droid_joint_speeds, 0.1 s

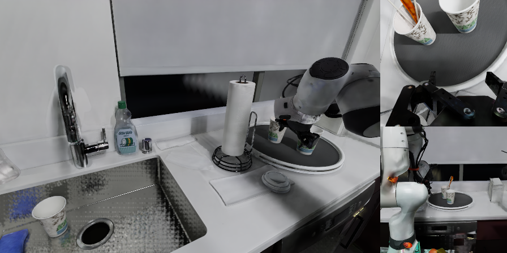R joints 10 5 -12 -137 -71 156 -37, 570 -49 132, 43 -41 -80, -90 -24 -36, 88. Camera 131 538 441, 85 -34 -41, -36 -93 4

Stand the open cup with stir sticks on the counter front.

[0.01, 0.20, -0.04, 0.27, -1.19, -0.34, -0.16, 0.00]
